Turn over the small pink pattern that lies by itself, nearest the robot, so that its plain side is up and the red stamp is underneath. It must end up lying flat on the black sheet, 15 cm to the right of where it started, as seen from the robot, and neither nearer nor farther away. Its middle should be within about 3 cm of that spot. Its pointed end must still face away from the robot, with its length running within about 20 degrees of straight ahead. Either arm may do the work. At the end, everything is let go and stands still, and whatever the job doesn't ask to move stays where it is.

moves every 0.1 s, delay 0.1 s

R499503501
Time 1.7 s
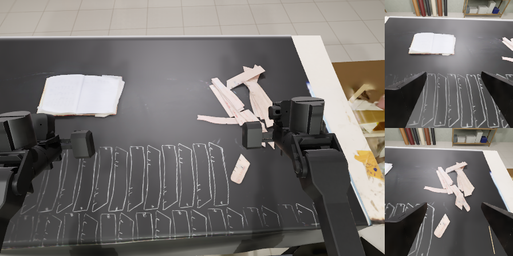C559 R549644341493564577600500509087 L416645334494564576600499508087

R497513505499501500500
R493527509498503501500
R490540511497505501500
R488551510497506501500
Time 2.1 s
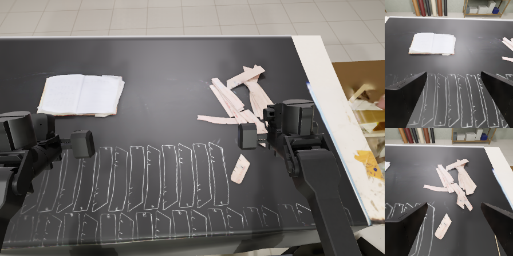C559 R547654343495566575600501506086 L416645334494564576600499508086

R487559507498506501500
R485564501498507501500
R486566494497507501500
R488565487498507501500
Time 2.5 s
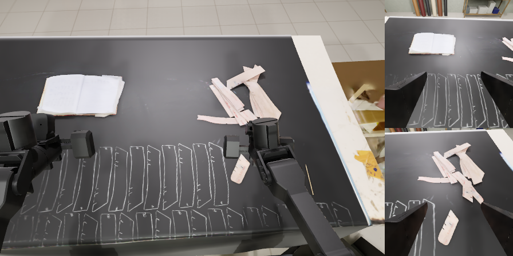C559 R542676344500568573600502498086 L416645334494564576600499508086

R491562481499507500500
R494555477500507500500
R497546476500506500500
R500536477500505500500
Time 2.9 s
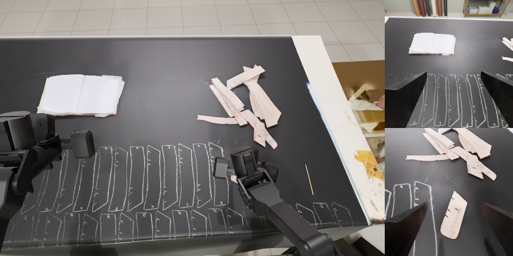C559 R538701335507569572599502488086 L416645334494564576600499508086

R501526482500503500500
R501514489
R501505496
hold
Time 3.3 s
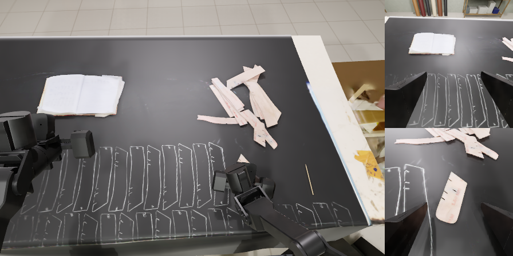C559 R539708330509569571599502485086 L416645334494564576600499508086

hold
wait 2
R500503499501501500500
R501505497
R502507496
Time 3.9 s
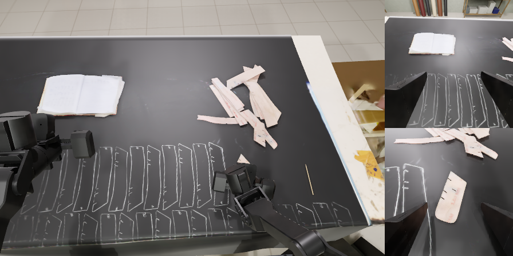C559 R539709330510569572599502485086 L416645334494564576600499508086

R502507496
R501505497
R500502499
R500503500
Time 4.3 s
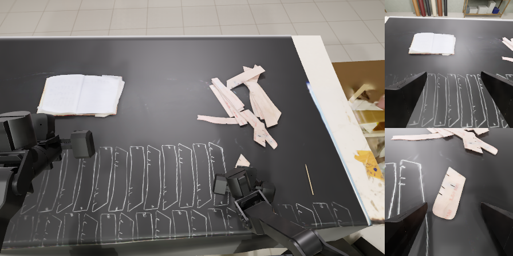C559 R539711328510569572599502485086 L416645334494564576600499508086

R500503500
R500502500
R501502500
R500502500
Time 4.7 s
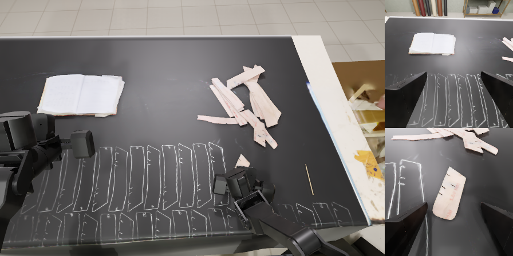C559 R539711329510568572599502484086 L416645334494564576600499508086

R500502499
hold
R500502499499500500495
R501502499499500500495
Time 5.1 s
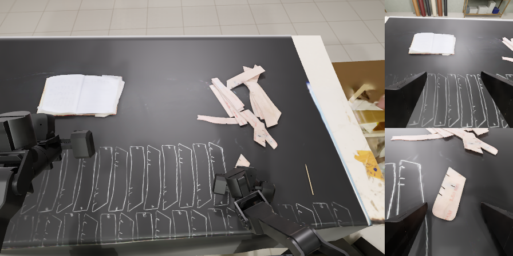C559 R539711329511568573599501484086 L416645334494564576600499508086

R500501500499500500495
R498501500500500500495
R499501499500500500495
R499501499499500501495
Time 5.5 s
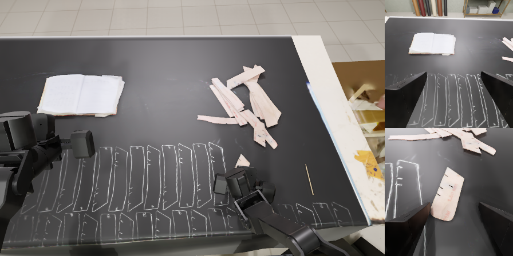C559 R540711329512568572599501483072 L416645334494564576600499508086

R498501498499499500495
R500500499500499500495
R500501499500500500495
R500500500500500500495
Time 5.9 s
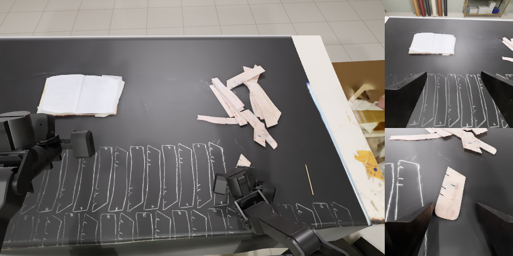C559 R540711329511568572599501484067 L416645334494564576600499508086

R500500500500500500495
R499500500500499500495
R500501499500500500495
R500500499499500500495
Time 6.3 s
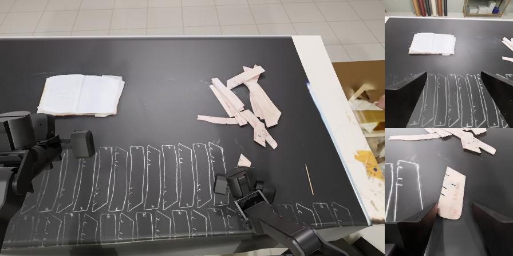C559 R540711329511568572599502484055 L416645334494564576600499508086

R500500499500500499495
R501499500500500499495
R500500500500500500495
R501499500500500500495
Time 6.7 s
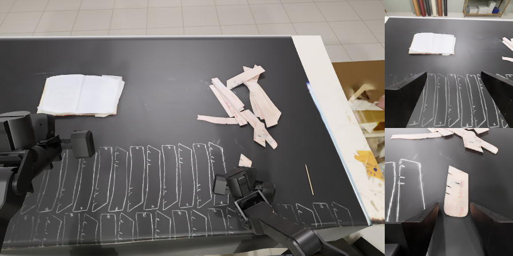C559 R540711328511569572599501484046 L416645334494564576600499508086

R501499500500501500495
R500499500500500500495
R501499500500500500495
R500500500500500500495
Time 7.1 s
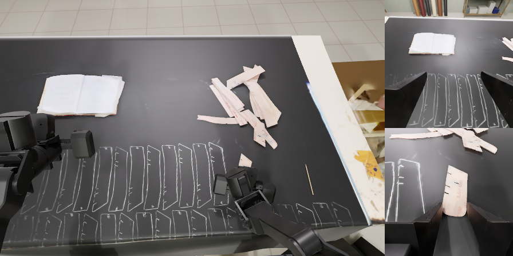C559 R540711328510569572599502484038 L416645334494564576600499508086

R500500500501500500495
R500500500500500500495
R500500500500500500495
R500500501500500500495
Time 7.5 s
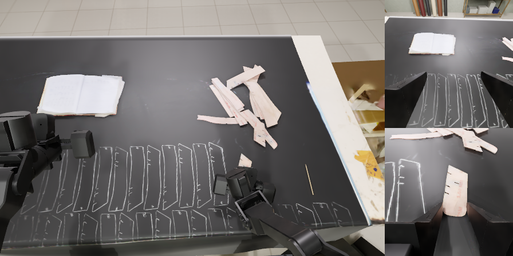C559 R540711328510569572599502484036 L416645334494564576600499508086

R500501500500500500508
hold
R500497500
R500495500
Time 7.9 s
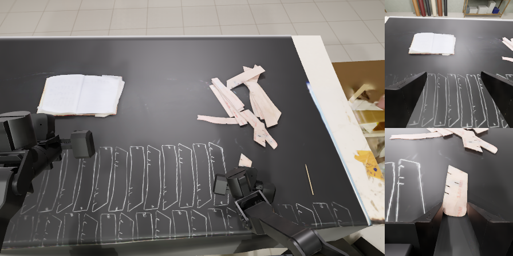C559 R540711328510569572599502484036 L416645334494564576600499508086

R500490500
R500486501
R500486501
R500492501
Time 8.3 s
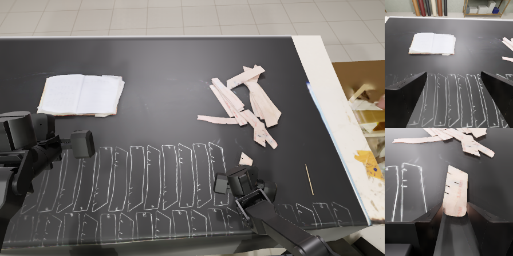C559 R540707328510569572599502484037 L416645334494564576600499508086

R499497500
hold
hold
hold
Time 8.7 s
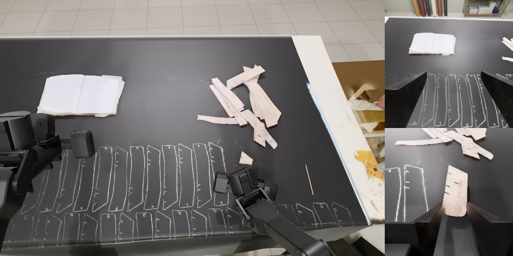C559 R539706328510569572599502484037 L416645334494564576600499508086

hold
R502499502500501501500
R507497507500503504500
R514494513501505509500
R521491518502508513500
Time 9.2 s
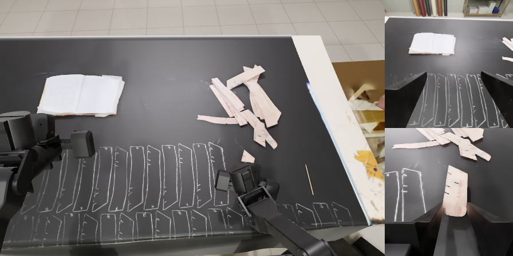C559 R542705330510569571598505481037 L416645334494564576600499508086

R528487522503509516500
R534482523505510517500
R540478522507510517500
R544477519508510516500
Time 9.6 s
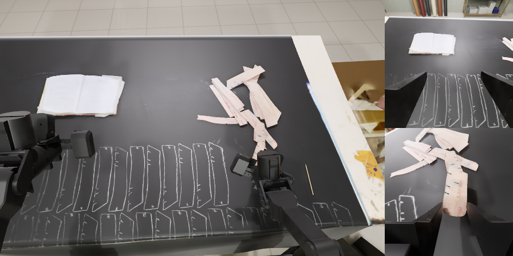C559 R553700338505567574591527469037 L416645334494564576600499508086

R546475515509509515500
R544476510509508513500
R540478506508507510500
R531482503506505507500
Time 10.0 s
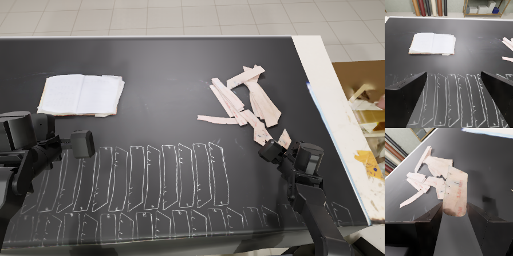C559 R571691343502559581579548463037 L416645334494564576600499508086

R519489502504503504500
R507496500
hold
hold
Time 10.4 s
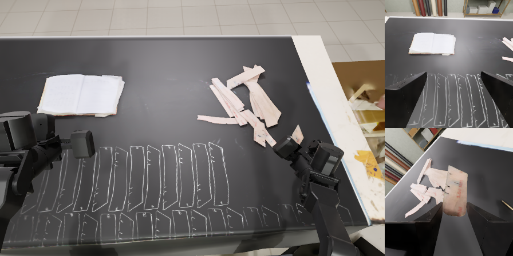C559 R578687344503555583575554462037 L416645334494564576600499508086

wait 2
R500500500501512520500
R500500500502525539500
R500500501502532550500
R500500500502532549500
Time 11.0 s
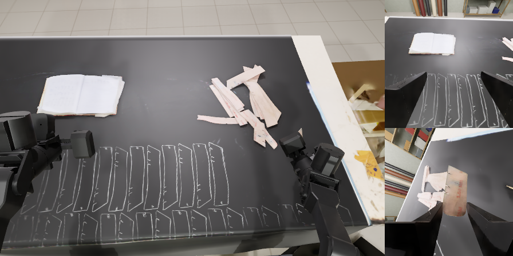C559 R578687344503555584543575449037 L416645334494564576600499508086

R500500500502532549500
R500500500501532549500
R500500500502532549500
R500500500502532548500
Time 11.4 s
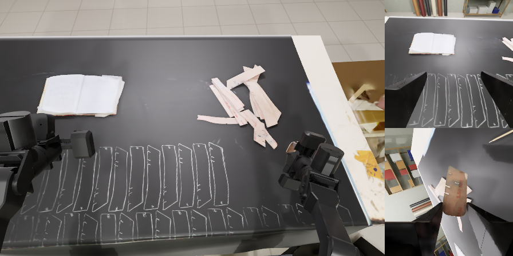C559 R577687344504556583463578449037 L416645334494564576600499508086

R501501500502532549500
R500500500502531549500
R500500500502532549500
R500500500502532549500
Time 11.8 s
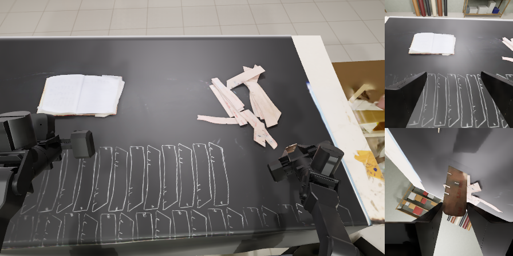C559 R577687344505557582408534482037 L416645334494564576600499508086

R500505500501519530500
R500509500500506510500
R500510500
R500508500
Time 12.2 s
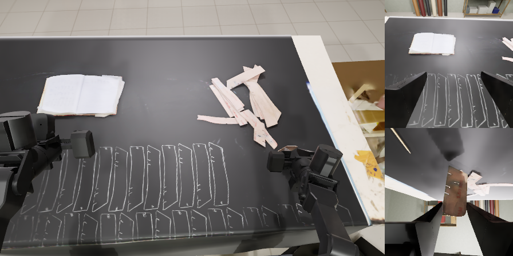C559 R577690344504558581400501504037 L416645334494564576600499508086

R501505496
R500505492499500500500
R500506488497500500500
R501507486496500501500
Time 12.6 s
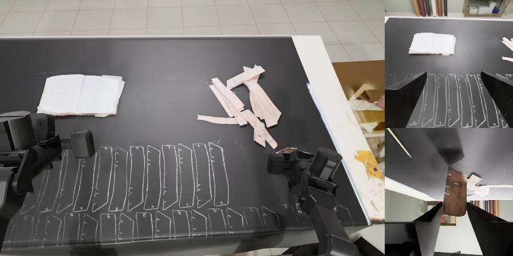C559 R577690342504558582400501504037 L416645334494564576600499508086

R501507488496501501500
R501508488495500500500
R501509487494500500500
R501510487494500500500
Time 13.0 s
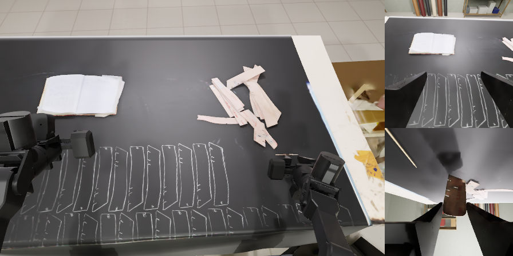C559 R578692338504562579400500504037 L416645334494564576600499508086

R500510487494500501500
R499511487493500501500
R499510489493500500500
R499511490493500500500
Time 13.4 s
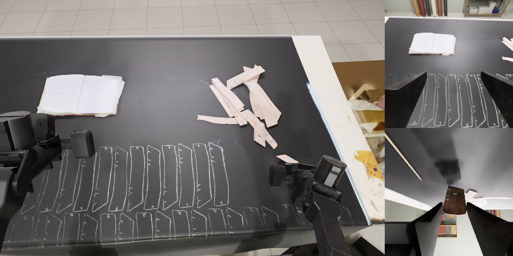C559 R578696333503568573400500504037 L416645334494564576600499508086

R500512490492500500500
R500511490493500500500
R500511492494501500500
R500511493494501500500
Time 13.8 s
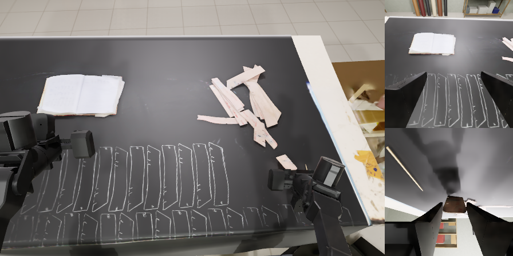C559 R577699329503575567400500504037 L416645334494564576600499508086

R500511493494500500500
R500508495496500501500
R500508496497500500500
R500508497497500500500
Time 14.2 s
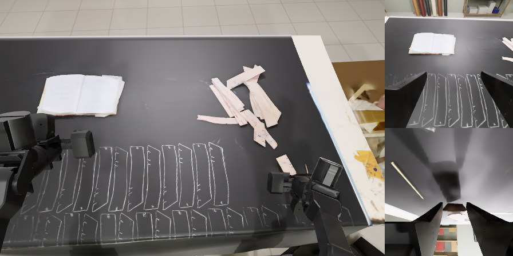C559 R577703327503579562400500504037 L416645334494564576600499508086

R499509496497500500500
R500508497497500500500
R500507497497500500500
R500506498
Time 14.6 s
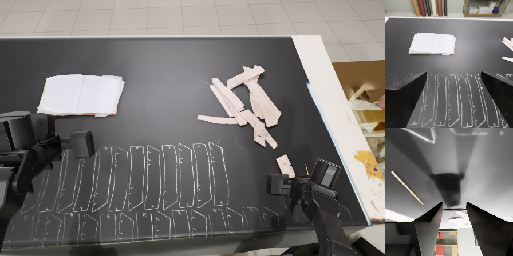C559 R577706326503581559400500504037 L416645334494564576600499508086

R500505498498500500500
R500506498
R500505499
R500506498498500500500
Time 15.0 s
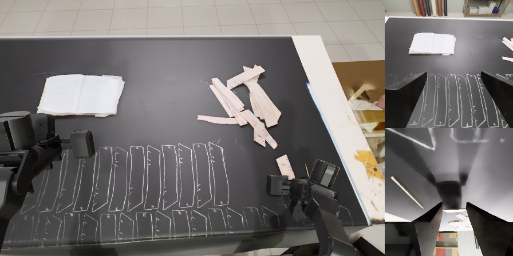C559 R577708325503582557400501504037 L416645334494564576600499508086

R500505499
R501505499
R500505499499500500500
R500505498
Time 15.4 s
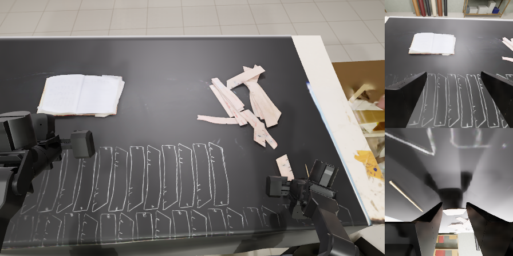C559 R577709325503583556400500504037 L416645334494564576600499508086

R500505499498500500500
R500506498
R500504499
R499503499
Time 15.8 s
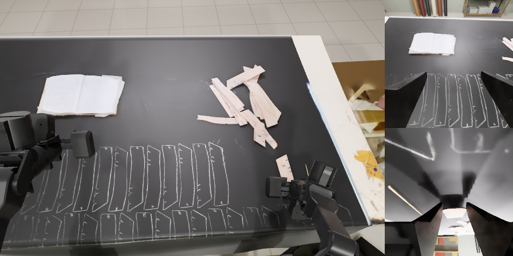C559 R577711324503584555400501504037 L416645334494564576600499508086

hold
hold
hold
R500501499500500500514
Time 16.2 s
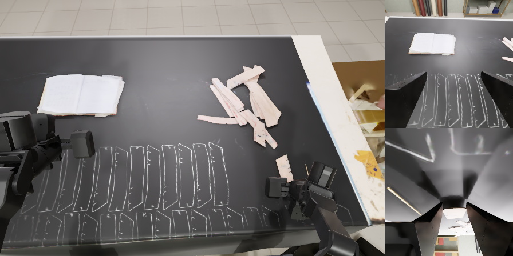C559 R577711324503584555400501504037 L416645334494564576600499508086

R500501500500500500513
R500500500500500500507
hold
hold
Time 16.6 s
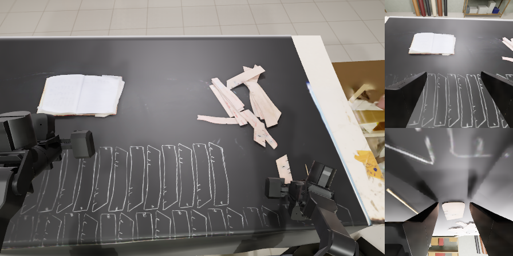C559 R577711324503584554400501504049 L416645334494564576600499508086

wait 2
R500496500
R500492500
R500488500
R500486499
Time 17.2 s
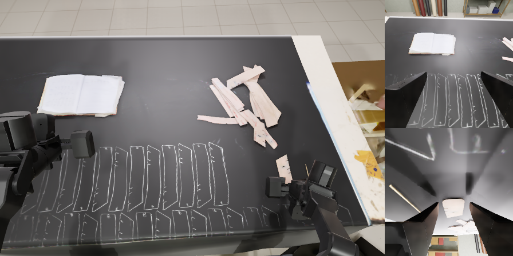C559 R577709324503584554400501504049 L416645334494564576600499508086

R500485499
R500485498
R500485498
R500485498
